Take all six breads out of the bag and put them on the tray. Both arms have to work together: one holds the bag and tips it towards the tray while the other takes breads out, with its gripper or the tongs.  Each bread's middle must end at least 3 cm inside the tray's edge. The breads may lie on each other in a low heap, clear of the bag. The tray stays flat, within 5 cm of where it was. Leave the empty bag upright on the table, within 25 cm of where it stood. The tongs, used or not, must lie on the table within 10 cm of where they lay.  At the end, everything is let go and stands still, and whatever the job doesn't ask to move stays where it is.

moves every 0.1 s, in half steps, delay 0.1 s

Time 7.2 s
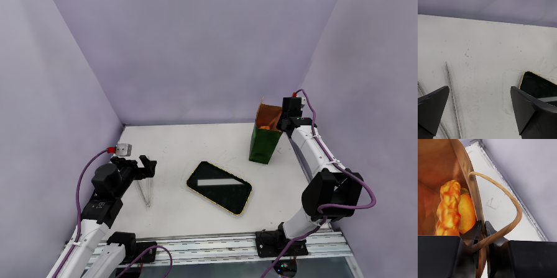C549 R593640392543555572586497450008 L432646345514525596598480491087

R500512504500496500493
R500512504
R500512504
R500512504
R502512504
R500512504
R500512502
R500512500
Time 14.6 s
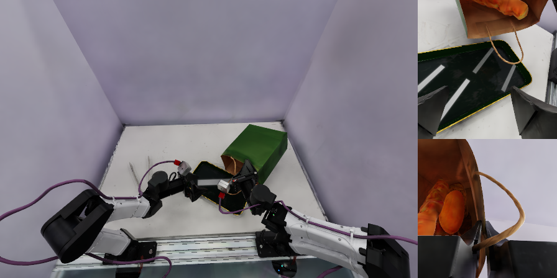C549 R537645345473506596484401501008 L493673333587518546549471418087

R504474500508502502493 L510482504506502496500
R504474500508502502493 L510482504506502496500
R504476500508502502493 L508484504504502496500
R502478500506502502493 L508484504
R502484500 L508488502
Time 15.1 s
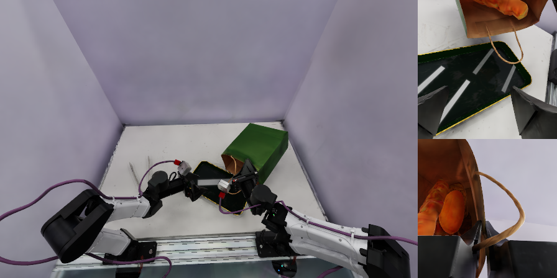C549 R537644345473504596484401500008 L493672333587517546549472417087

R500488500 L506490500
R500488500 L506492500
R498490500 L506492500
R498490500 L504492500
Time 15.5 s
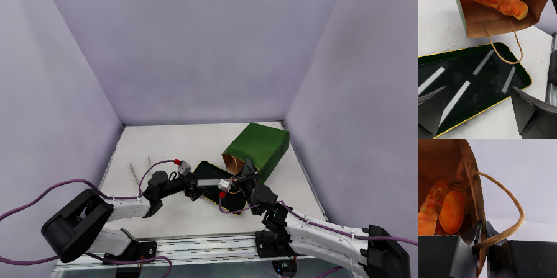C549 R538643345474503596484401499008 L493671333588516546548472417087

R498490500 L504492500
R498492500 L504492502
R496490500 L504492502
R496492500 L504492502
R496492500 L504492502
R496492502 L504492502
R496492502 L504494500
R496492500 L502496500
R496492500
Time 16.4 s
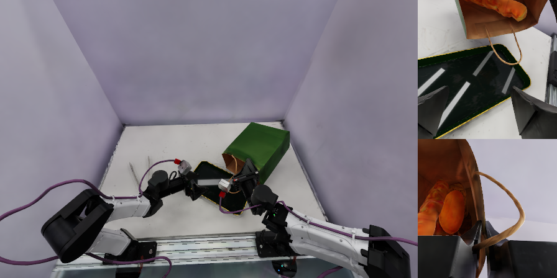C549 R538643345474503597484401499007 L494671334588515545548473417087

R496492500
R496492502
R490502498502504498493
R484514491502508496493
R480524489502510494493
R483532487502512492493
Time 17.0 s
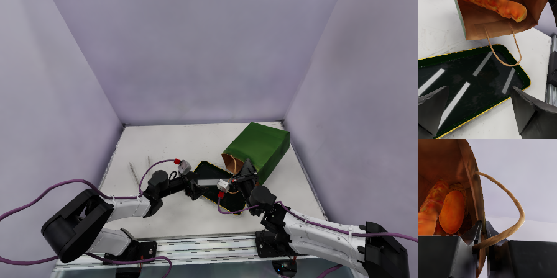C549 R536644345475503597483401498007 L494670334588515545548473416087

R496524492502512496493
R506516494502512496493
R510508498502508498493
R508508498
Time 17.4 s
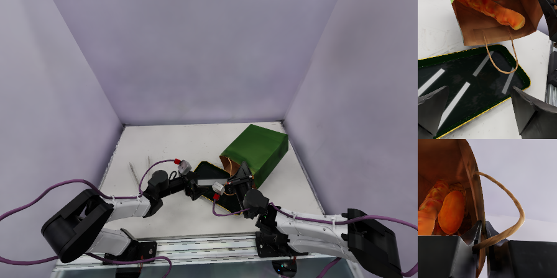C549 R534646343479501598482402497007 L494670334588515545548473416087

R481518475
R458528454496500492493
R481526479496500492493
R521516521496502494493
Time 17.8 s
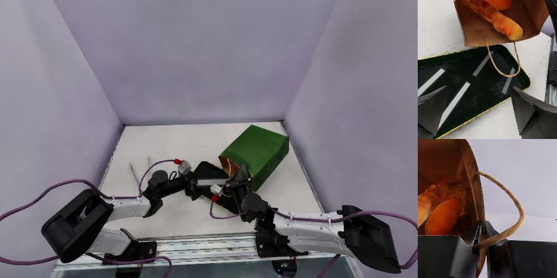C549 R530646339478500598482402496007 L494670334588515545548473416087

R544504538498506496493
R531508525496502496493
R475526481494492490493
R436540453491486486493
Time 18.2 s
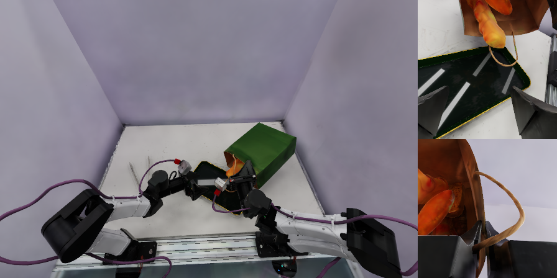C549 R537643343487497599486401495007 L494670334588515545548473416087

R465536480491488486493
R513522523494496490493
R540508540496506496493
R527514527496502494493
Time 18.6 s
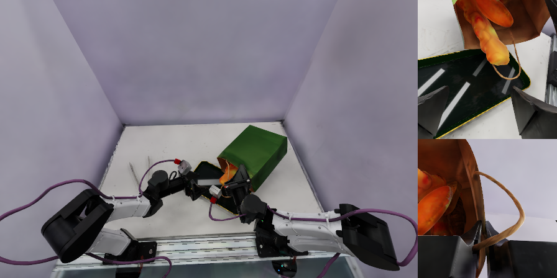C549 R533644341482498598484401495007 L494670334588515545548473416087

R494526504493492488493
R480532499493486488493
R482532499493488488493
R484530499493490488493
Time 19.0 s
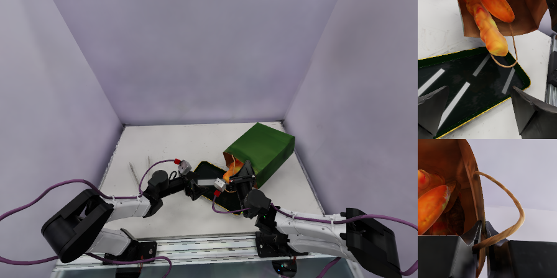C549 R537643343485497599485401495007 L494670334588515545548473416087

R486528499493490488493
R486528499492492490493
R486528499492492490493
R486528499492492490493
R486528499492492490493
R496526506490490494493 L514498503496498502500
R505524512488488497493 L526496505492494502500
R521518523486486507493 L550492512482486503500
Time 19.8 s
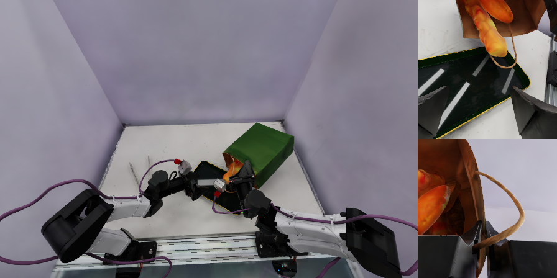C549 R537644344484498599484401495007 L495670333588515544547473416087

R535514534483486515493 L559494521474478507500
R538516540479482521493 L567500527466470508500
R530522539477478521493 L561508529462466510500
R511522533477474521493 L543520528463468512500
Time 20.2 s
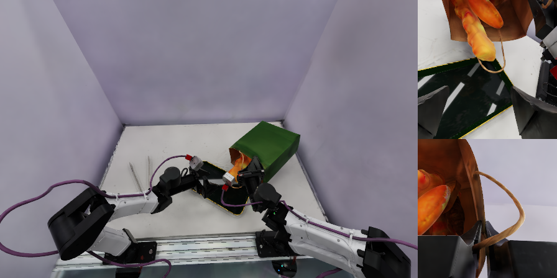C549 R547642348486499599492400498007 L508664334588517545548467419087

R497516528479474521493 L529526527465468514500
R489506524483474523493 L519526525471472513500
R489494522487476523493 L515522521475474513500
R493486518491482524493 L513518517479478511500
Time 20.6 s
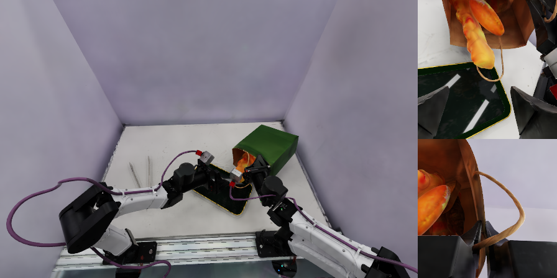C549 R552645353480507598498400507007 L516664336583525550556458429087

R491480514495484522493 L507516516482480509500
R491478512497486522493 L505514514484484509500
R493478512497486520493 L503514514486484507500
R495474512499488520493 L503514512488486507500
